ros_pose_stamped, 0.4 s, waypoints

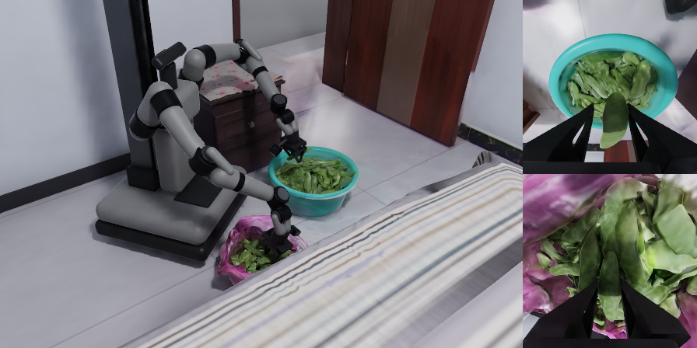R 436 -194 121, -29 -6 -96, 88 -42 -24, 33. L 396 245 270, 11 14 -98, -81 58 -1, 51. Camera 827 -1398 1346, -27 78 -56, 94 33 0
right_pose: {position: {x: 0.4364, y: -0.1942, z: 0.1205}, orientation: {x: -0.830, y: -0.538, z: 0.138, w: 0.056}}
right_gripper: {position: 0.0335}
left_pose: {position: {x: 0.3955, y: 0.2455, z: 0.2698}, orientation: {x: -0.455, y: 0.886, z: 0.035, w: 0.082}}
left_gripper: {position: 0.0512}

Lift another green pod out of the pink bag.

right_pose: {position: {x: 0.4364, y: -0.1941, z: 0.1206}, orientation: {x: -0.830, y: -0.537, z: 0.138, w: 0.057}}
right_gripper: {position: 0.0305}
left_pose: {position: {x: 0.3935, y: 0.2471, z: 0.2639}, orientation: {x: -0.457, y: 0.888, z: 0.023, w: 0.044}}
left_gripper: {position: 0.0527}
